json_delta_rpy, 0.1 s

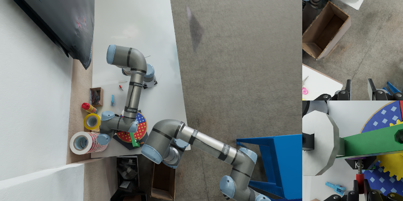R 353 -33 199, -35 -43 -83, 16 85 -50, 12. L -89 640 391, 0 -1 -100, -99 -17 0, 29. Camera 219 244 1429, -11 -24 -96, -91 42 0

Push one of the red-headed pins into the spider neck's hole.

{"right": {"position": {"x": -1.2, "y": 0.2, "z": 0.0}, "grip": 0.00}}
